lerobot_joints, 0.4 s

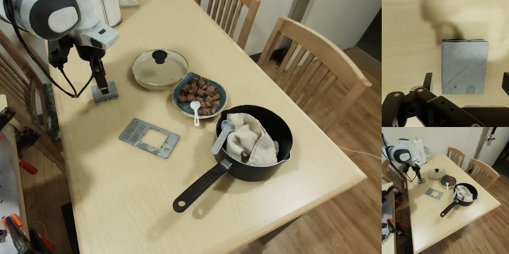R joints 34 23 1 -146 0 170 37, 363 253 50, 0 1 -100, 2 100 1, 87. Camera 372 -392 586, 27 55 -79, 92 -40 4
{"j1.pos": 33.7, "j2.pos": 23.3, "j3.pos": 0.8, "j4.pos": -145.9, "j5.pos": -0.3, "j6.pos": 169.5, "j7.pos": 36.8, "grip.pos": 99}

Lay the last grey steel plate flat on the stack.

{"j1.pos": 33.8, "j2.pos": 10.1, "j3.pos": 0.7, "j4.pos": -148.1, "j5.pos": -0.3, "j6.pos": 158.1, "j7.pos": 37.0, "grip.pos": 100}
